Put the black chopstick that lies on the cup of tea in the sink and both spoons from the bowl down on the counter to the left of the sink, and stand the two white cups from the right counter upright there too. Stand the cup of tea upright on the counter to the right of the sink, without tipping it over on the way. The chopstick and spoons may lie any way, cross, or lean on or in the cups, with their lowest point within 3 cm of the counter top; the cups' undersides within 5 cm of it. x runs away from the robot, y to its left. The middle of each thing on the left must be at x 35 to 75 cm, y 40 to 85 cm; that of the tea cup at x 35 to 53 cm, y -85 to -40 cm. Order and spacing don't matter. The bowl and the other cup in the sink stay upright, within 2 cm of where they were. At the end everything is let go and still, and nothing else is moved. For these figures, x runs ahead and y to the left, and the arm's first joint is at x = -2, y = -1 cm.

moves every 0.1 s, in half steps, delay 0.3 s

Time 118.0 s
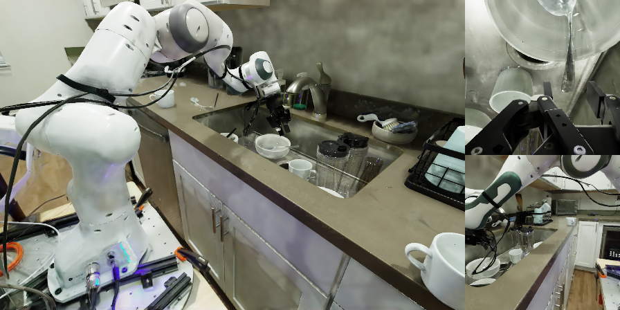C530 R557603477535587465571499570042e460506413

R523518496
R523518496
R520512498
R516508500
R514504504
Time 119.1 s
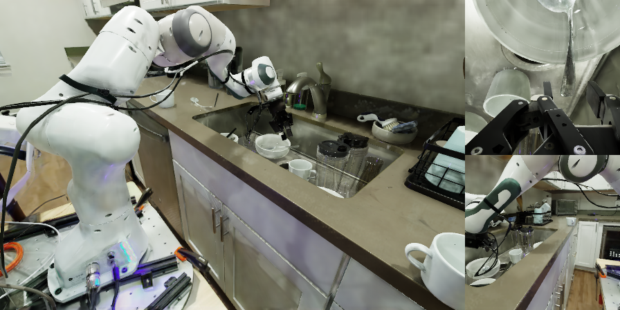C530 R560607475536586465571499571042e461508413

hold
hold
hold
hold
hold
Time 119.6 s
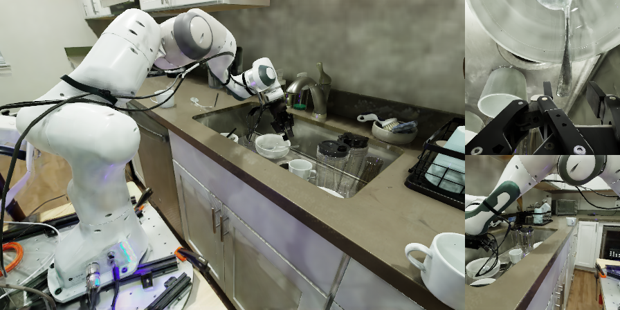C530 R561608475537586464570500572042e462510414

R496500497
R496500497
R496498497
R496500497
R505516493502500499500
R514532488504500495500
R522548481504500495500
R526558477504500495500
R524556478
R519548481
R512530489
R504516495
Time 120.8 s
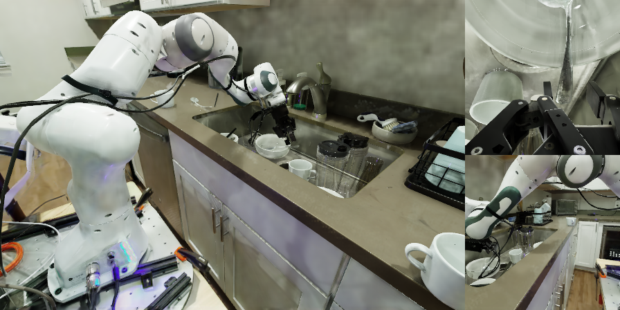C530 R564614473538586466569498573042e463511414

R502506499
hold
R500502500504504498460
R500502500504504498460
R499502498502502499462
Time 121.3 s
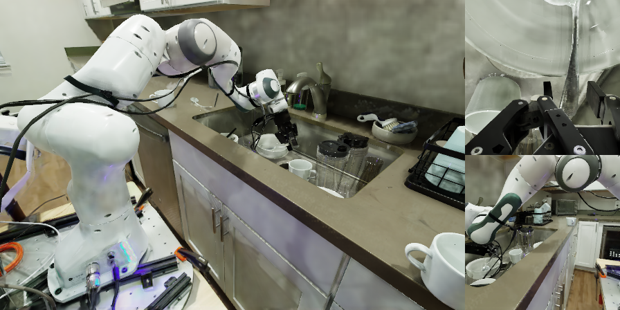C530 R566619472539586466569498573042e464513414

R499502498502502499472
R498502496502502499482
R498502496500500500482
R496502497500500500482
R496500497
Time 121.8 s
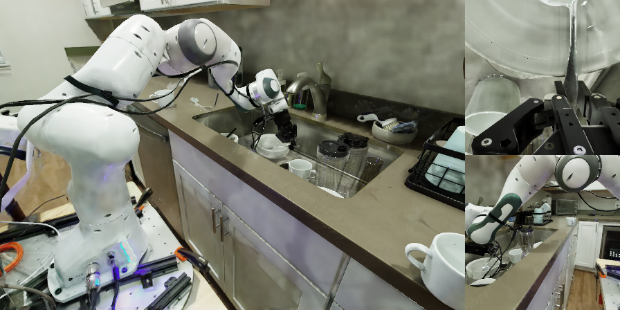C530 R566618472539586467569496572018e464513414

R496500497
R496500497
R496500497
R496484497
R496468497
R496448500
R496432500
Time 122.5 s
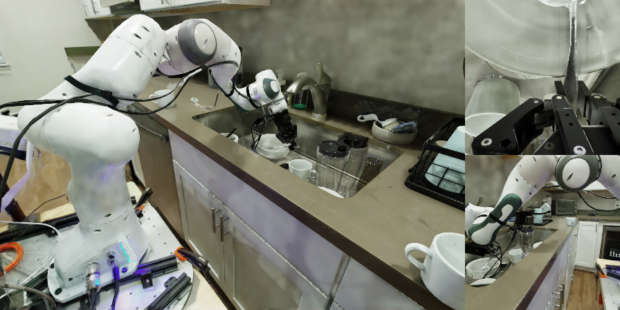C530 R567619472540586467569496572018e464513414

R495426498
R493426495
R487432493496500505490
R482438496494500506490
R476450502494498506490
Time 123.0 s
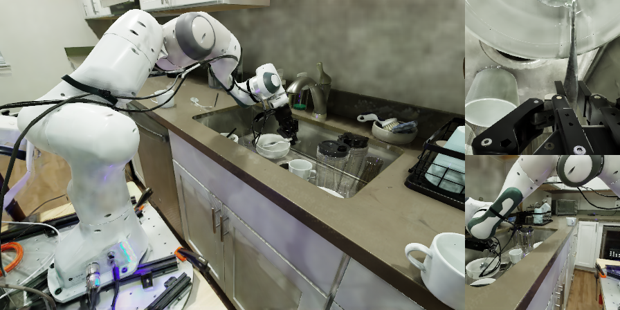C530 R567612472541586469570493571018e464510413

R472458504494498506490
R476470502496498505490
R481478499496498505490
R486484496496500505490
R490486494495500503490
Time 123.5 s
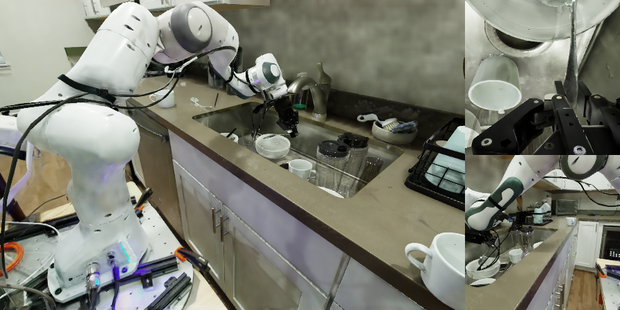C530 R566603473540586469570493571018e462505411

R490486494495500503490
R491486496495500503490
R492486498
R496488500
R500492500
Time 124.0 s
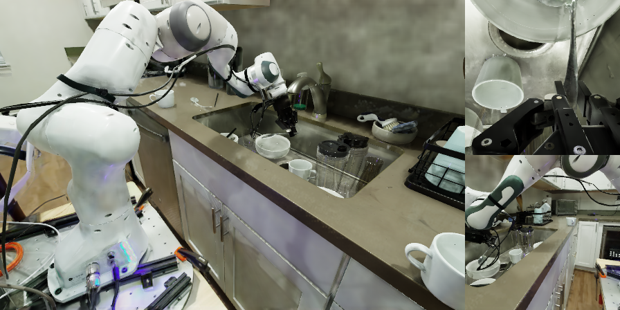C530 R565603473540586468570494571018e462504411

R503496501
R504500500
R504502503
R502502504
R502504504
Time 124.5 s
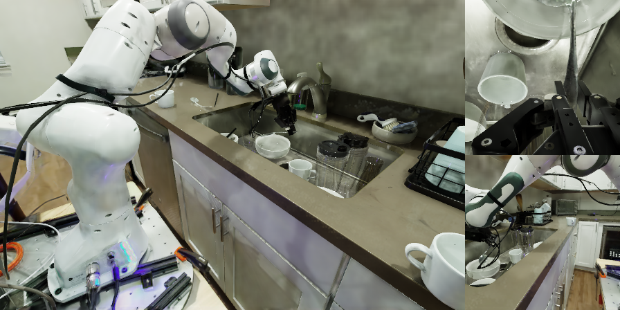C530 R564601473539586467570496572018e461504411

R502504504
R502504504
R502504504
R502504504
R504504503
R488490511
R473474517501500502490
R439450531503502505490
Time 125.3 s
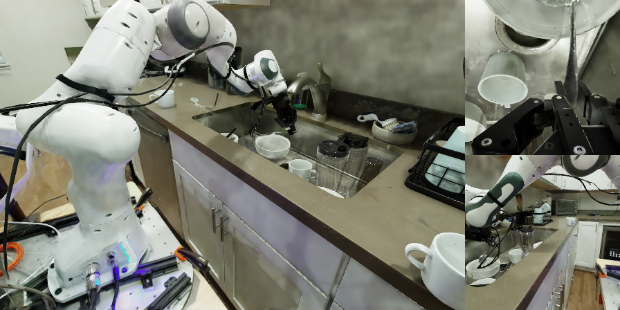C530 R564601473539586467570496571018e460503411

R411430537506504506490
R400424534507506508490
R398428526508508507490
R402438517508508507490
R406448511508508507490
R404456507508508507490
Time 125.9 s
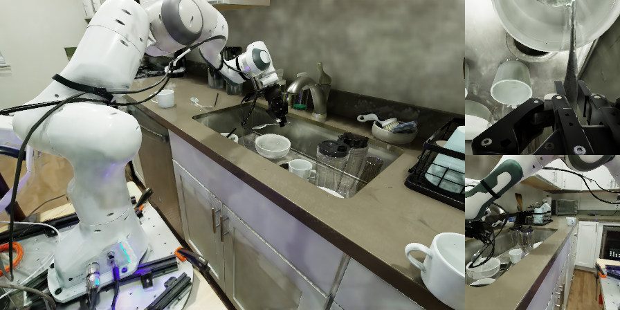C530 R553592480537587468570497571018e456500411

R402458508508510507490
R399458507509510509490
R397456508509510509490
R400456509508508507490
R398458510508508507490
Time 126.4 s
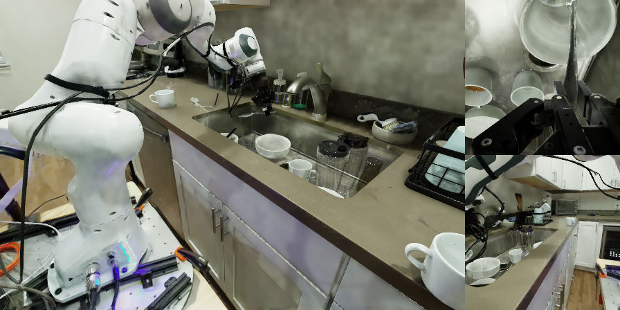C530 R538583486533589470572497570018e450494409

R398462510508508507490
R398464510507508508490
R399470512507510508490
R399474514508510507490
R401476515507510505490
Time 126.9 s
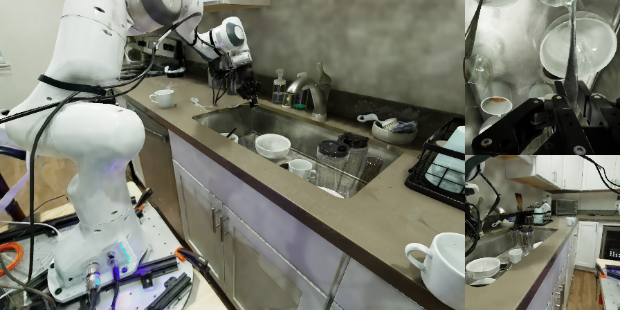C530 R521576491529592472573498568018e444489407

R401480515507510505490
R399484516507510505490
R402486517507508505490
R403488519507508505490
R403488519507510505490
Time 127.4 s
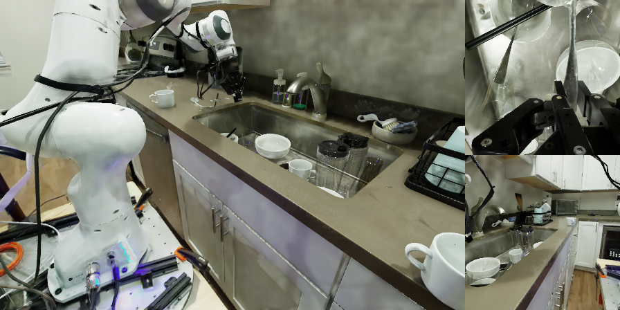C530 R503572497524594474575499566018e440486406

R403490519507510505490
R404490521507510505490
R404492521507510505490
R407492521507510505490
R409498520507510505490
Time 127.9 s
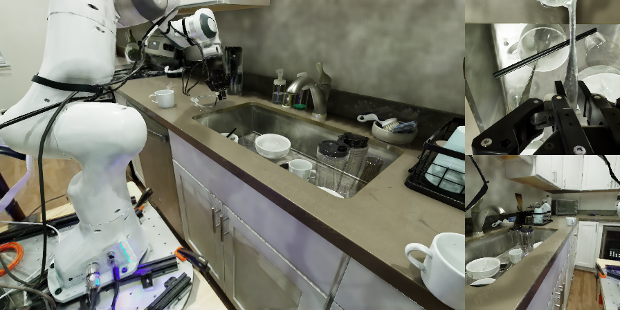C530 R485571503520595477577499564018e435486406

R409504520507510505490
R411508521507510505490
R425520516506510503490
R439528513505508502490
R463528507504508500490
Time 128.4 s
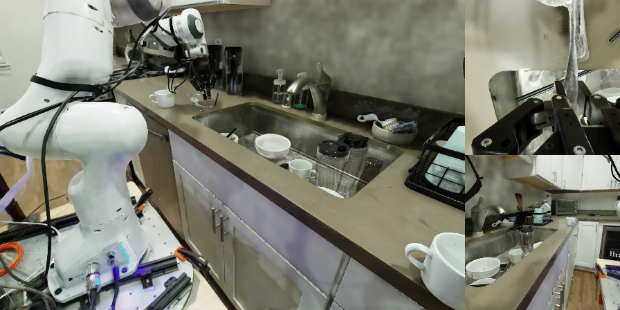C530 R468572508516597480578501562018e431486406

R480536504504508500490
R489538504504506500490
R494534506506506499490
R497532506506506499490
R497530506508506498490
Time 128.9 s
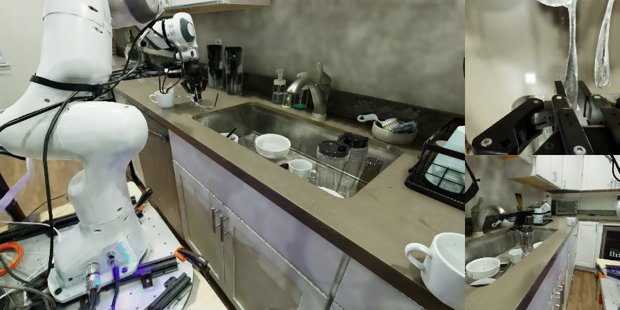C530 R458576509514597479579502561018e429486407

R497528506508506498490
R497526506509506500490
R497522506507506501490
R496522505506506499490
R497524506506504499490
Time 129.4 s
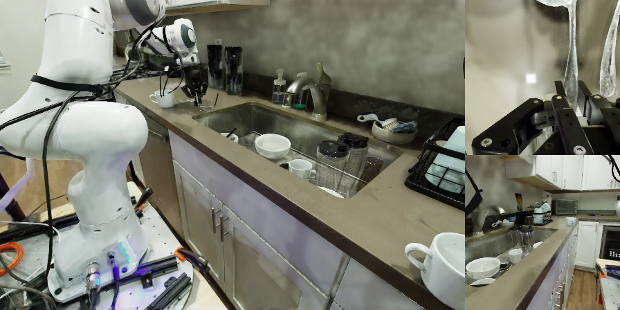C530 R458581510514597479579502561018e429488409

R498520505508504498490
R497516506508504498490
R498510505508504498490
R498506505506506499490
R498506505506506499490
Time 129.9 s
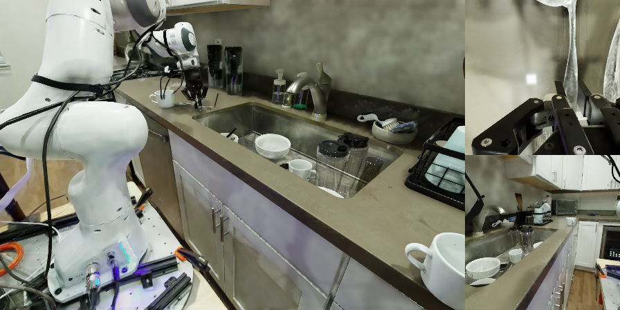C530 R458584510514597478579502561018e429488409

R498506505506506499490
R497506504506504499490
hold
R503498496
R503494494
